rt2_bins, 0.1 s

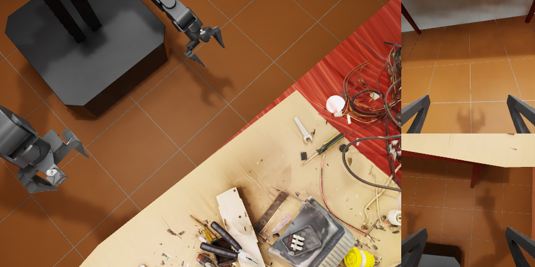R 717 -299 138, 48 5 -87, 12 -99 1, 99. L 603 270 -223, 84 10 -53, 3 -99 -13, 99. Base. Camera 969 -110 886, -15 13 -98, 66 75 0

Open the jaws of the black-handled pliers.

0 128 128 128 128 128 128 2 128 128 128 128 128 128 2 132 128 129
